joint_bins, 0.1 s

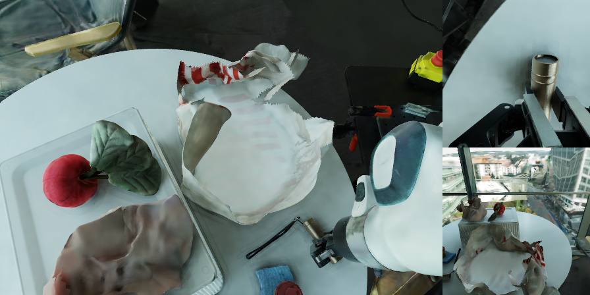R joints 33 19 -1 -151 -49 167 134, 319 231 20, 11 -12 -99, 80 61 1, 25. Camera 518 345 621, 4 -46 -89, -100 -9 0

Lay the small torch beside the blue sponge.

128 128 128 128 128 128 128 14
